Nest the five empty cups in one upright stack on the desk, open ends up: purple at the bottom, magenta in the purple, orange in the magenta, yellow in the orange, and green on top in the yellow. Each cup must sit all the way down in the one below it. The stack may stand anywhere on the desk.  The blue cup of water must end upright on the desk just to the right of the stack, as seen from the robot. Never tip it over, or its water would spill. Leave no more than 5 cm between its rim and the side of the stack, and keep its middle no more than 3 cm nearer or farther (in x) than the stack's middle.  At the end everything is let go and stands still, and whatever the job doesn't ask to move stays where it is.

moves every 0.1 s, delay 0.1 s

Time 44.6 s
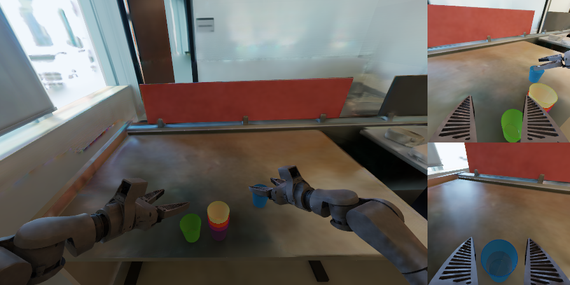C531 R548636388464552577591500542104e595601241 L467619352546552572585498447104e396578213 E500533

L525545491499512503500e484486517
L518540488499510503500e488488514
L508526491500506502500e492492508
L501511496e497495502
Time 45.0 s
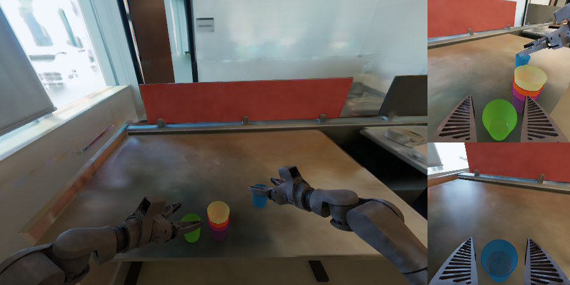C531 R548636388464552577591500542104e595601241 L477635348555553564576499435104e391574220 E500533

L498504499
L498502500
L498502500
L498502500
L498502500
hold
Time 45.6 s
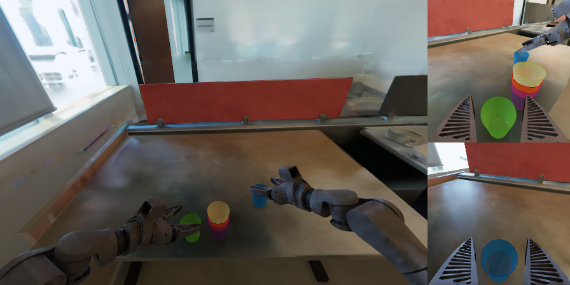C531 R548636388464552577591500542104e595601241 L477637348556553563575500434104e391573220 E500533

hold
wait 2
L500505500
L501509500
L501510501
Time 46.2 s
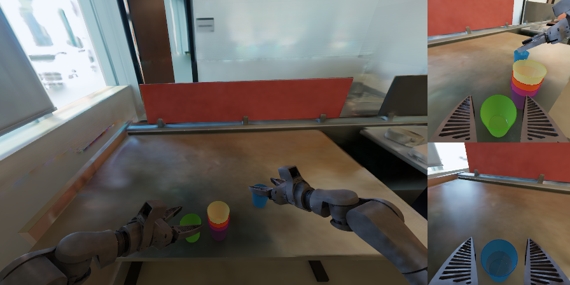C531 R548636388464552577591500542104e595601241 L477639348556554563575500434104e391573220 E500533

L500509502
L499509503
L499509503
L500508502501499500494
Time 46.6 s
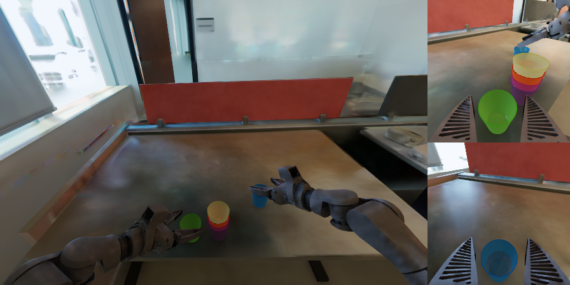C531 R548636388464552577591500542104e595601241 L477644347556554563575500434104e391574221 E500533

L500508502501499500494
L499507502500500500489
L498505503500500500493
L499501503501500500488
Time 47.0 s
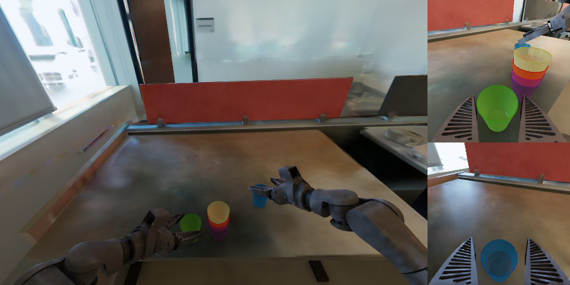C531 R548636388464552577591500542104e595601241 L477647347556554563575500434093e392575221 E500533

L500499502501500500488
L500498501500500500488
L500499501500500500488
L500499501500500500494
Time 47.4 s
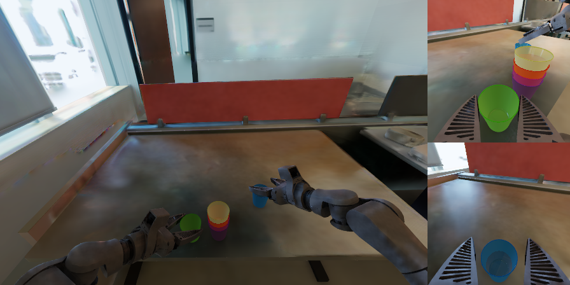C531 R548636388464552577591500542104e595601241 L477648348556554563575500434084e392575221 E500533

L500499501500500500494
L500494500500500500494
L501488500500500499504
L502477500
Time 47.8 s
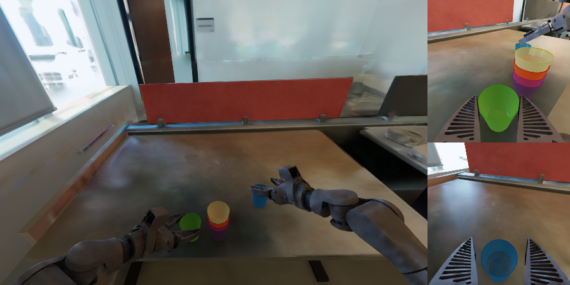C531 R548636388464552577591500542104e595601241 L477646348555554564575501434084e392575221 E500533

L503469499
L505462498
L506459498500501500500
L508458498500503500500
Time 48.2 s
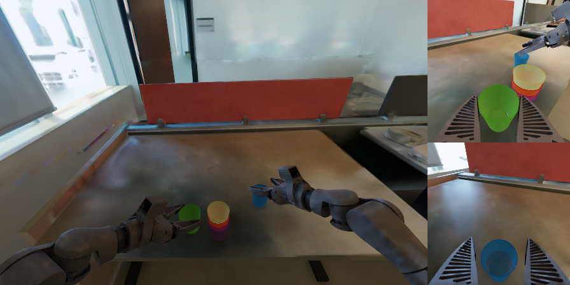C531 R548636388464552577591500542105e595601241 L478633348556553564575500434084e390573221 E500533

L510457499500503500500
L512456500500503500500
L513454501500503500500
L512459502501503501500
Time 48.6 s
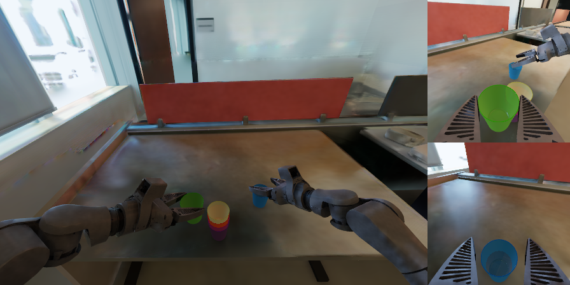C531 R548636388464552577591500542105e595601241 L482616348558554561572499431084e389571224 E500533

L510464503502503501500
L506478503
L501491503
L501498500
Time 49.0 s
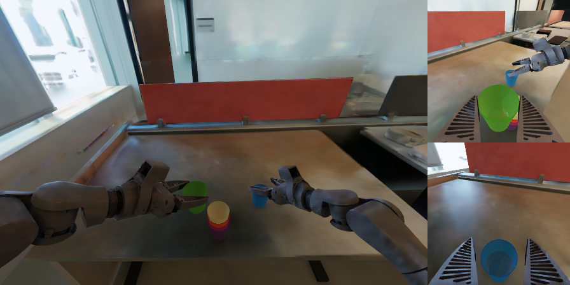C531 R548636388464552577591500542105e595601241 L485605348560554560570501429084e389573231 E500533

L501499499
L501499499
L501499499
L501499499
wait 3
L506500501500501499500e500501506
L520500502500504499500e501505519
L535500504500507499500e503508534
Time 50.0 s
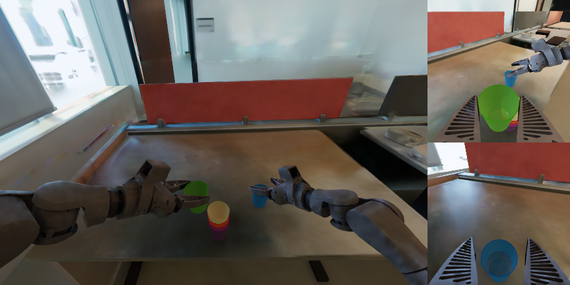C531 R548636388464552577591500542105e595601241 L488605348561553558569500428084e389573233 E500533

L539498507500507500500e504507542
L534497508501506501500e504504541
L522496507502505502500e503502528
L507497506e502500513
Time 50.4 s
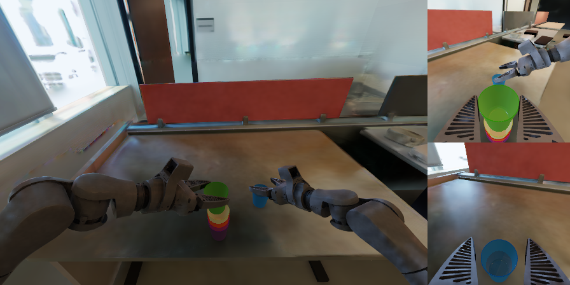C531 R548636388464552577591500542105e595601241 L503606348567553551561499421084e390575245 E500533

L499499505
L497501503
L498502502
L498502502
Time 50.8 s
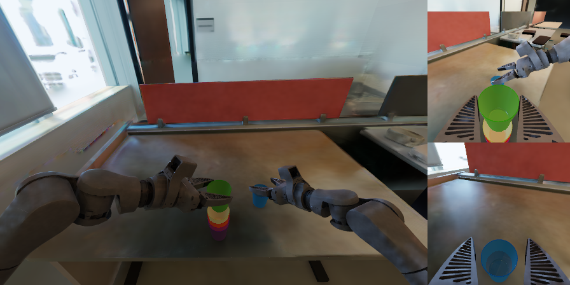C531 R548636388464552577591500542105e595601241 L504605349568553551560500420084e391575248 E500533

L498501501
L499501501
hold
hold
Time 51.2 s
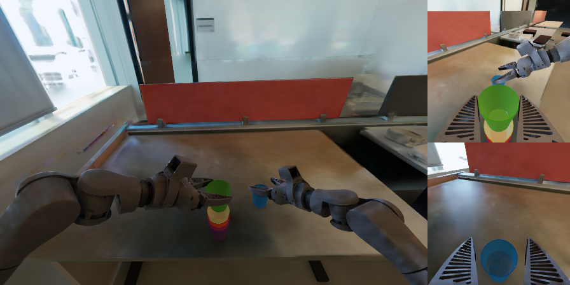C531 R548636388464552577591500542105e595601241 L504605349567554551560500420084e391575248 E500533

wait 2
R499502499 L500504500
R499504499 L500508499
R500506499 L500511498
R500506499 L500512498
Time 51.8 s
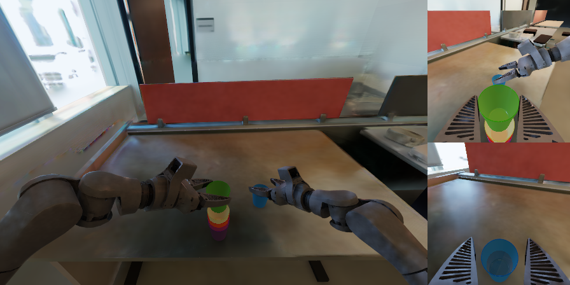C531 R548637387464552577591500542105e594601241 L503607349567554551561501420084e390575248 E500533

R499506499 L501512498e495493496
R499506499 L501511498e495493496
R499506499 L500511498
R499506498 L501511498
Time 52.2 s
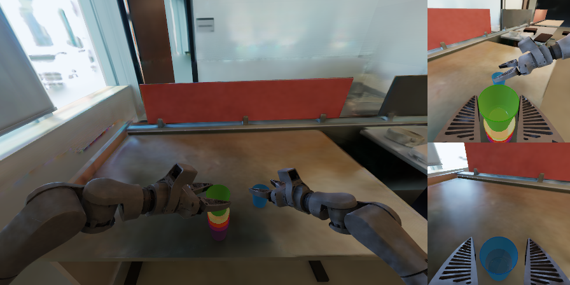C531 R548639387465552578591500541105e594601240 L503612349567554551560501420084e389573246 E500533

R498506498 L501512499
R498506499 L500511499
R498506499 L500511499
R498506499 L501511499
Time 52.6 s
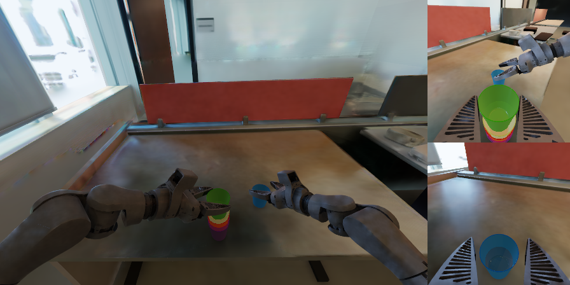C531 R548641387465552578591500541105e594601240 L503616349567554551560501420084e389573245 E500533

R498506499 L501511499
R499506499 L500510499
R499506499 L500511499
R498506499 L500511499
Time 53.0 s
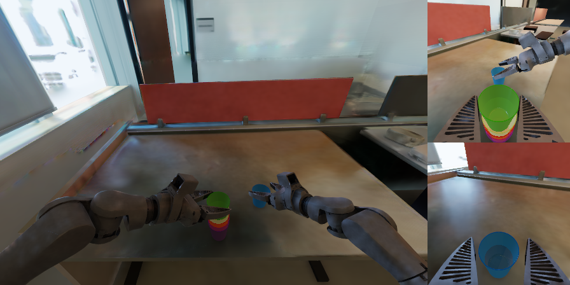C531 R549644387465552578591500541105e594601239 L503620349567554551560501420084e389573244 E500533

R498506499500500500494 L500511499
R498506499500500500494 L501511499
R499505499500499500490 L501509499
R499503499500500500494 L500506499
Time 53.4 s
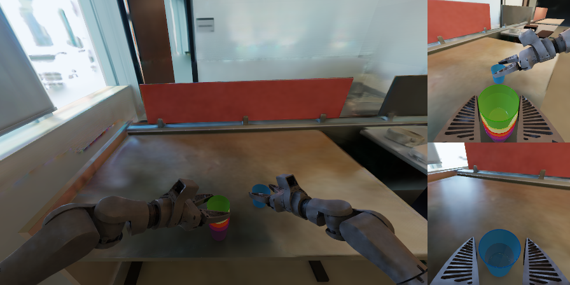C531 R548646387465552578591500541098e593601239 L503624349567554551560501420084e389573244 E500533

R499502499500500500488 L500503499500500499514
R499501499500500500488 L501501499500500499512
R499500500500500500488 L500500499500500500508
R499500499500500500488
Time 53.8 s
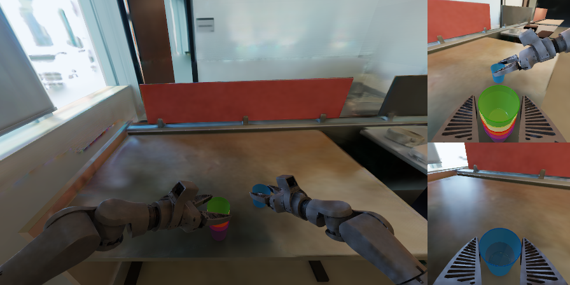C531 R548646387465552578591500541086e593601239 L503626349567553551560500420094e389573243 E500533

R499500499500500500494
R499500500499500500494
R499497500499500500494 L500496499500500500511
R499494499500500500504 L500492500500500500511
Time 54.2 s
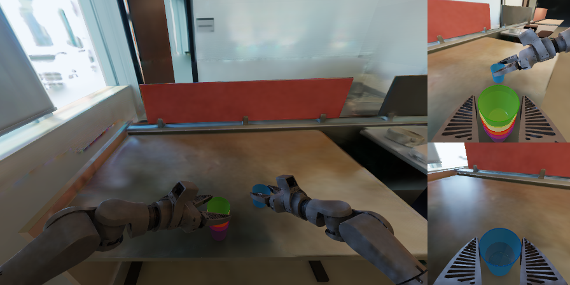C531 R548646387465553577591500541085e593601239 L503626349567553551560500420097e389573243 E500533

R499487499 L499483498499500500506
R499481498 L497475496
R499477497500499501500 L493470493
R497475494 L489469488
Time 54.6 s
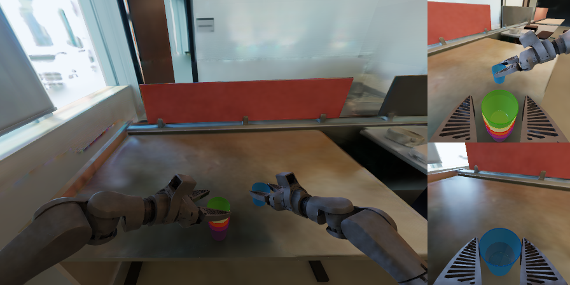C531 R547642386465553577591500542085e594601239 L501618349567554552561501421104e388572242 E500533

R496477493 L488475483
R496480492 L488481482
R498488495 L494492487
R499494499 L501500492
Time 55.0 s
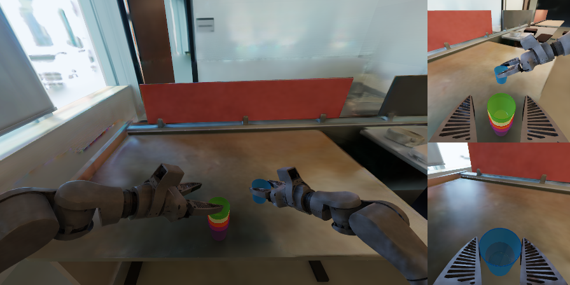C531 R546635383464553577590500543085e595601239 L495608345566554552561501421104e386568237 E500533

R501497500 L503500496
R501497501 L502499497
R501497501 L502499498
R501497501 L502499498
R501497501 L502499498
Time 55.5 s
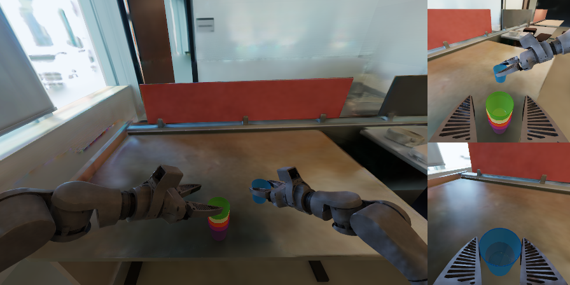C531 R546634383464553577591500543085e595601239 L495608344567554551561500421104e386568236 E500533

R500498501
hold
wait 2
R494505491500499499500e500500491
R480516467500497499500e497500469
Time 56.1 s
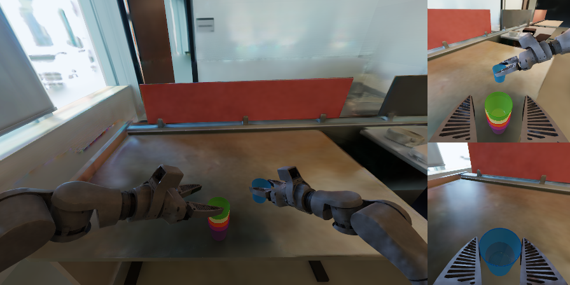C531 R545634383464553577590500543086e594601237 L496608343567554551561500420104e386568236 E500533

R464526438500494499500e494498443
R454527420499493500500e492492430
R455519422498494501500e492487433
R470510446499497502500e494488454
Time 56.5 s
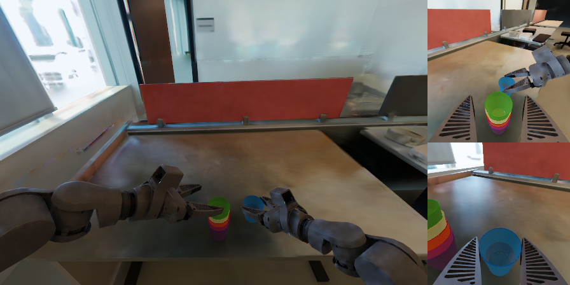C531 R532640361459552575587499549086e592599219 L496608343567554551561500420104e386568236 E500533

R487505475e497493478
R496503492
R499501498
R499501498
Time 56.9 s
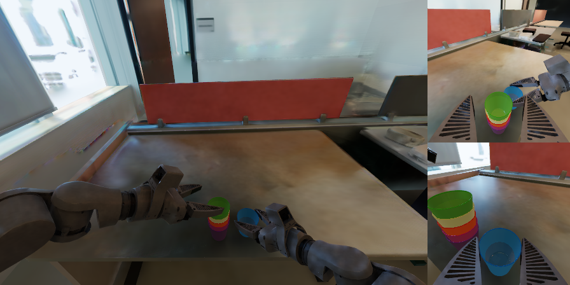C531 R527642351457552574587501550086e591597209 L496608343567554551561500420104e386568236 E500533

R498501498
hold
hold
hold
hold
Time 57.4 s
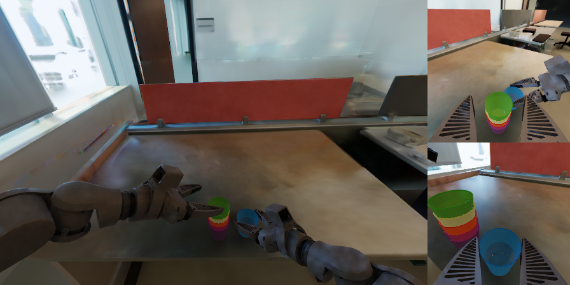C531 R527642351457552574586500550085e591597209 L496608343567554551561500420104e386568236 E500533

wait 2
R501503500
R501507500
R501510499
R501511499
R501509499
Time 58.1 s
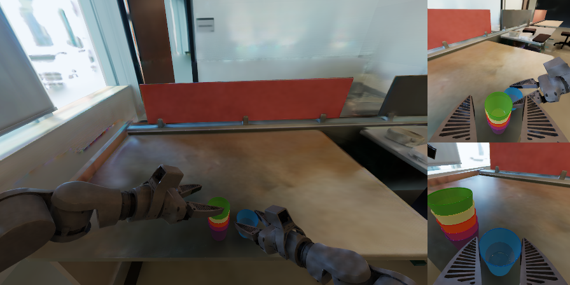C531 R527644351457552574587500550085e591596209 L496608343567554551561500420104e386568236 E500533

R501508499
R500505498499499499514
R500503498499499499512
R499502499499499500508
